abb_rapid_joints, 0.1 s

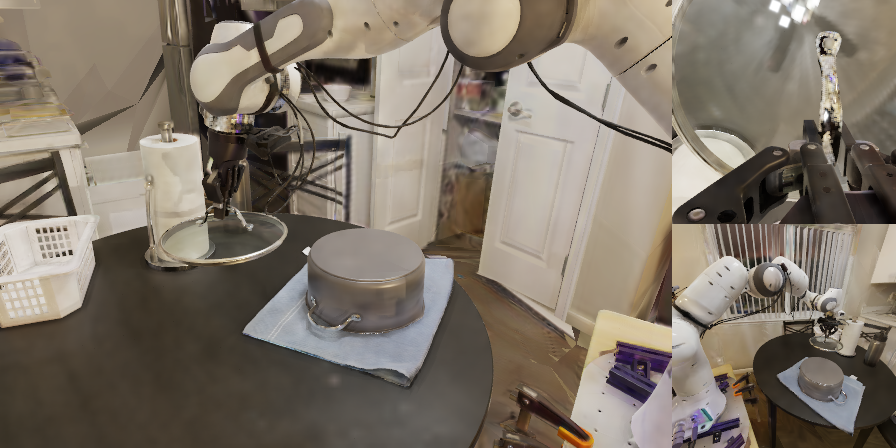R joints 3 48 -5 -69 12 125 -26, 797 13 197, 15 9 -98, -36 93 3, 15. Camera 143 567 539, 52 -75 -41, -82 -57 0
MoveAbsJ [2.9,47.8,-5.1,-69.1,11.9,125.4,-26.2], vmax, fine, tool0;
g_MoveTo 15.3;

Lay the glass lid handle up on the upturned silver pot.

MoveAbsJ [2.5,34.9,-5.8,-88.8,11.8,133.3,-28.9], vmax, fine, tool0;
g_MoveTo 0.0;
